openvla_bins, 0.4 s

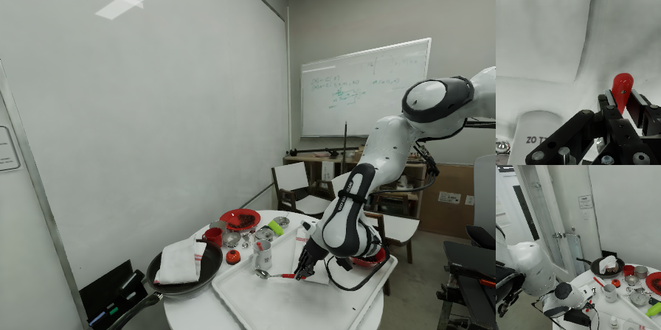R 183 404 732, -43 85 30, -18 24 -95, 16. Camera 647, -6 -97 -25

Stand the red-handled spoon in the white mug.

138 75 113 107 217 110 0
